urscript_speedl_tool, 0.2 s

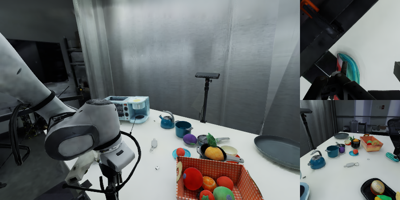R -144 435 324, 1 100 0, -10 0 99, 77. Camera 515, -2 29 96, 100 7 0

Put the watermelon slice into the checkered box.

speedl(in_tool([-0.096, -0.055, 0.014, 0.00, 0.03, 0.15]), a=5)
rq_move(35)
